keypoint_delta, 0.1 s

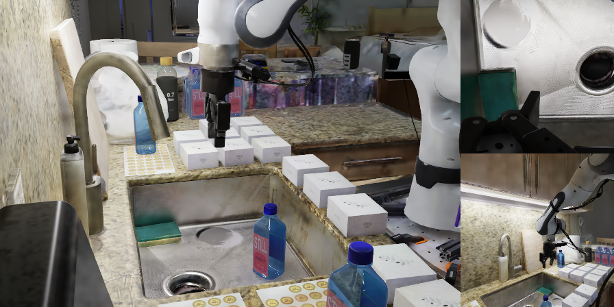R -31 330 1065, -3 100 -4, 25 -3 -97, 64. Camera 459, 0 32 95, 100 0 0

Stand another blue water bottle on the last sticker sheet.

R563515446503498513504503504
